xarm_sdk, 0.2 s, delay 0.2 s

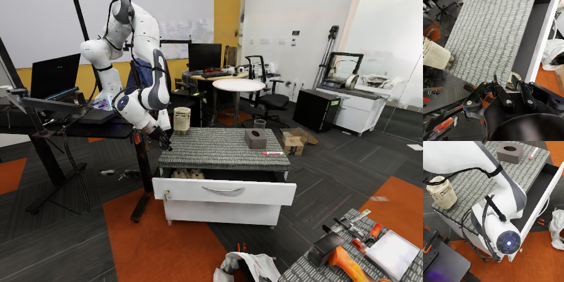R 439 -233 96, 32 47 -82, 44 -84 -31, 46. Camera 817 -1062 598, -15 87 -47, 99 17 0
arm.set_servo_cartesian([439.3, -232.6, 95.7, -159.7, -28.5, 17.6])
arm.set_gripper_position(442)

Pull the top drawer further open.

arm.set_servo_cartesian([445.3, -292.3, 41.9, -170.7, -21.2, 12.4])
arm.set_gripper_position(444)
